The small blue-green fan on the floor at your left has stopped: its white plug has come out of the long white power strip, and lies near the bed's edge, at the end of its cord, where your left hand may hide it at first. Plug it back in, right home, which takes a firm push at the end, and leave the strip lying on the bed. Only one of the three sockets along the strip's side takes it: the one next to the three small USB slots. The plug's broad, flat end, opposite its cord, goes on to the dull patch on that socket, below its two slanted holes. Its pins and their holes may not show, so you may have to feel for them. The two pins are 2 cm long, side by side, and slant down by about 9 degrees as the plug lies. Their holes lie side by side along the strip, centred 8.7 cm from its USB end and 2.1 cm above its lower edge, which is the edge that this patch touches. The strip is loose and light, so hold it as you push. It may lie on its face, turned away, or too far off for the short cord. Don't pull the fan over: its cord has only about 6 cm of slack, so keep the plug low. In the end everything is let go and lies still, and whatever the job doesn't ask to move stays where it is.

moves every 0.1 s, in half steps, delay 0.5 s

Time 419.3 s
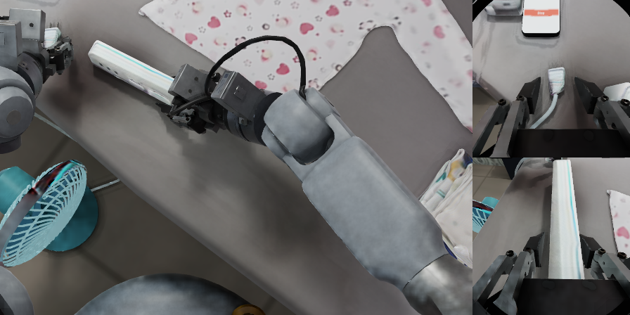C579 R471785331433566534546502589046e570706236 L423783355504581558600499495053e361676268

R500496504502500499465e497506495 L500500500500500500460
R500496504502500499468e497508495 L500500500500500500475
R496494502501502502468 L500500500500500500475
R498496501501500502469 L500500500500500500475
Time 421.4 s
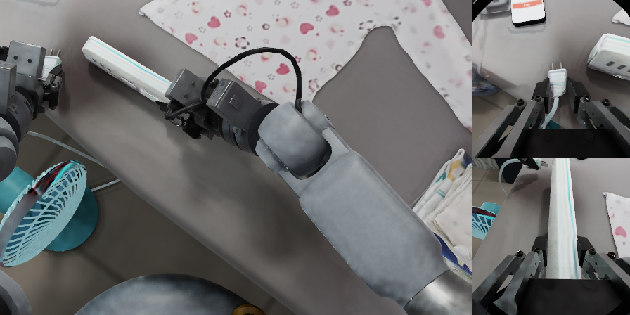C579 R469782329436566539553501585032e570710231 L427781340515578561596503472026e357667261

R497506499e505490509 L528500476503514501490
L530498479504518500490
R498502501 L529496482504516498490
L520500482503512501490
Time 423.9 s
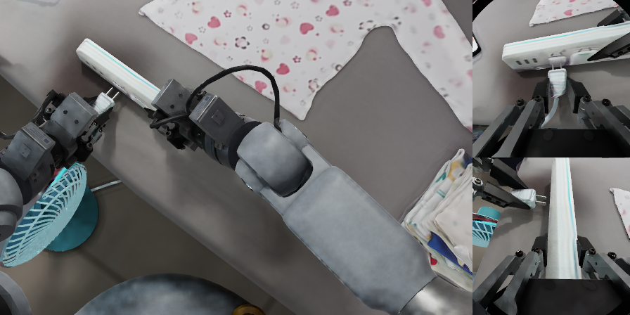C579 R466784327438566543558502581032e570710231 L448780328539568562575515436026e359667266

L507504508
L505504509
L503504505
hold
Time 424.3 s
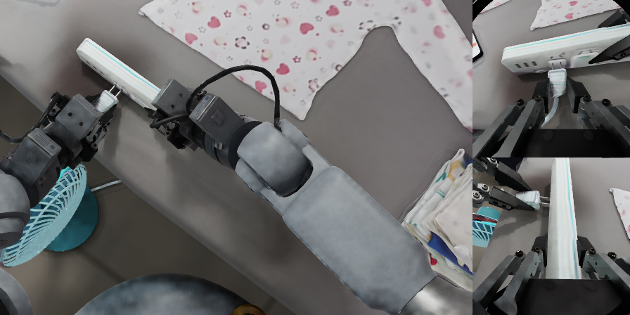C579 R466784327438566543558501581032e570710231 L448781329538567564576518437026e359671265

hold
hold
hold
L501502502
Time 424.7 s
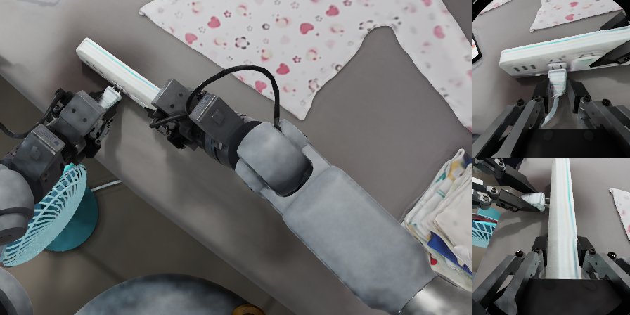C579 R466784327438566543558501581032e570710231 L450781331538566564576518437026e359672264

L503504505
L504504507
L505502509
R496498497 L505502509
R495498496 L504504511
R494498494 L502502508
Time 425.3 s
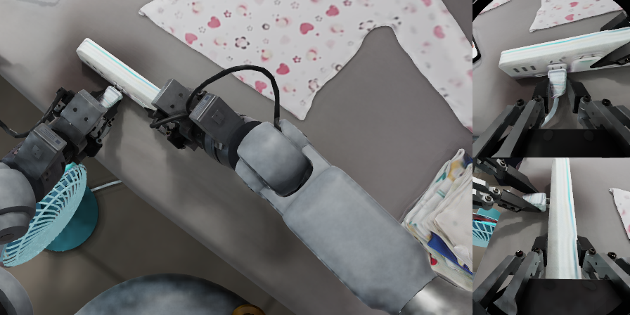C579 R466784328438566543558501581032e570710231 L450782331538566564576517437026e359673264

R496500497 L499502503
R495500496 L497502504
R495500496
R495500496
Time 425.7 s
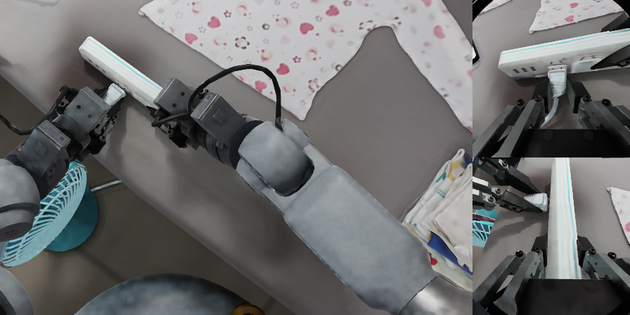C579 R466784328439566543559501581032e570710231 L451782332538566564576517437026e360675264

R495500496
R495500496
R495500496
R495500496
R495500496
R495500496
R495500496
R495500496
R495500496 L496502500
R495500496 L495502498
R495500496500498500527 L495502498500500500523
R496500497500498500527 L496502500501500502523
R500500500500500500523 L497502499501500502519
R514506508501504497507 L502498499500500500506
R515508508
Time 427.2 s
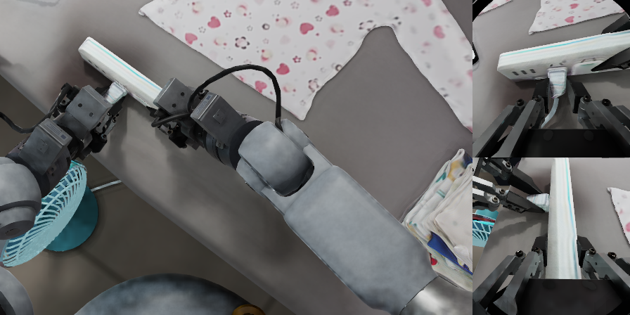C579 R466784328439566543559501581032e570710231 L451782332539566564576517437026e360675264

R511506503
R505504502
hold
R504478500 L493482488
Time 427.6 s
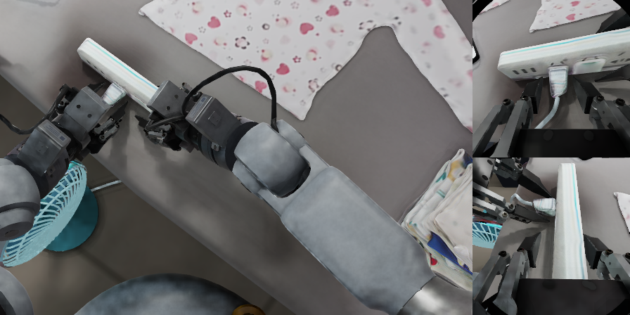C579 R464783327437565543557502582057e570710231 L451783332538566564576518437047e360675264

R507452496 L486462478
R516432491500498500511 L489442472499502498518
R524426485503498501511 L492430473499502498518
R537424475503500501527 L493422474500500500535e483438448
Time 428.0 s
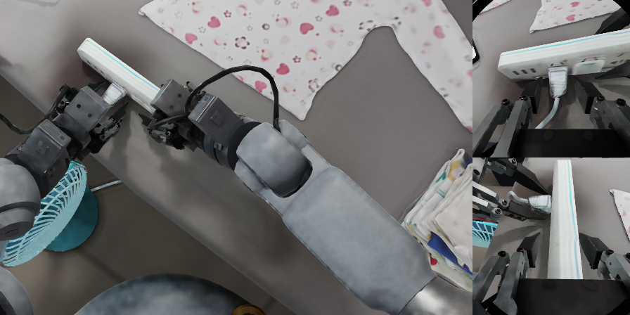C579 R465784327438565543558501581057e571709231 L451782332538566564576518437048e359673265

R544422467501500502522e567452482 L491416475500500500526e479448402
R524448482503498501514e545460494 L497448486499500498516
R507480496 L503482496
R494498494
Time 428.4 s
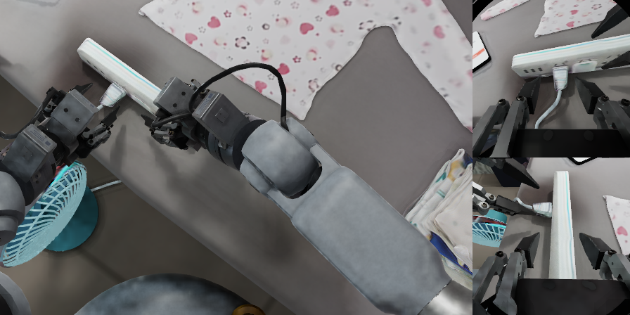C579 R469774325438566543558502581066e576706229 L448772328538566564575518437063e358662264

R496496497
hold
hold
hold
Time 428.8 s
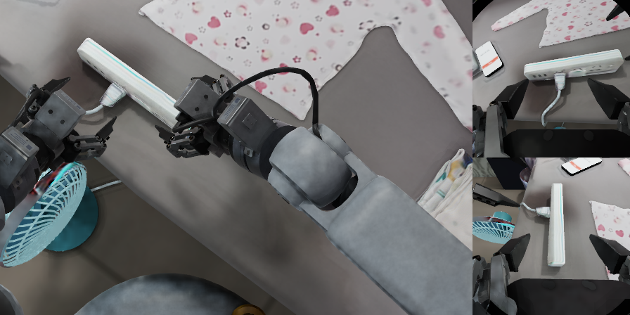C579 R475765321438566543558501581087e584701227 L447761325539566564575518437088e355655255

hold
hold
hold
hold
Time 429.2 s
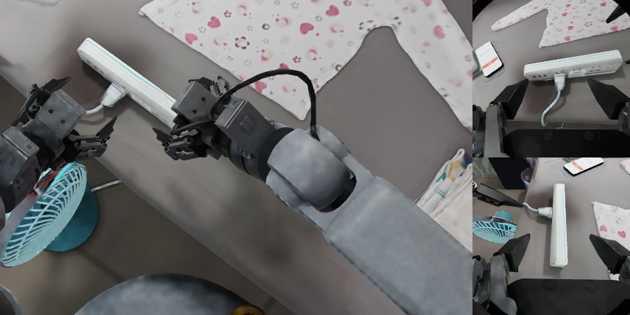C579 R475764321438566543558501582087e585701227 L447761325539566564575518437088e355655255

hold
hold
hold
hold
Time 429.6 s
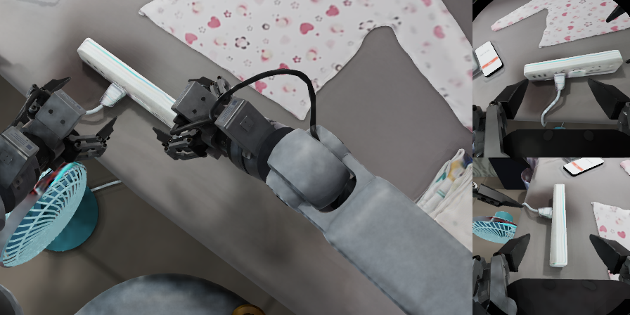C579 R475764321438566543558501582087e585701227 L447761325539566564575517437088e355655255

hold
hold
hold
hold
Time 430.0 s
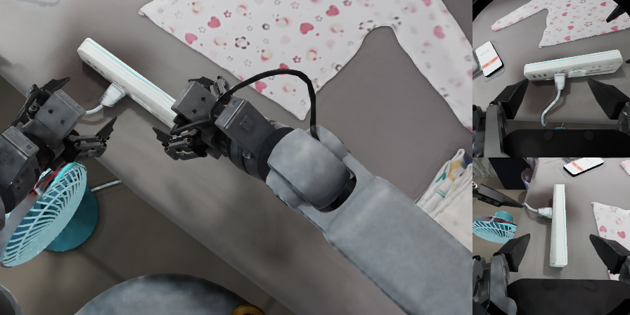C579 R475764321438566543558501582087e585701227 L447761325539566564575517437088e355655255

hold
hold
hold
hold
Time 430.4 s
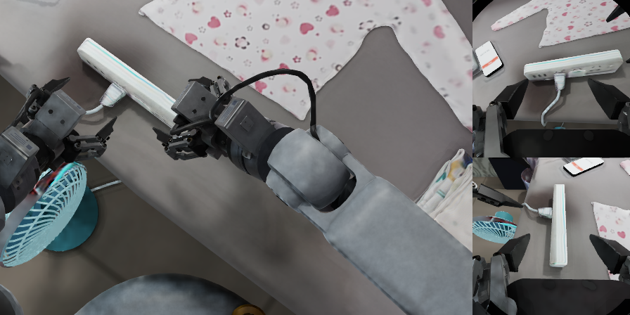C579 R475764321438566543558501582087e585701227 L447761325538566564575517437088e355655255

done
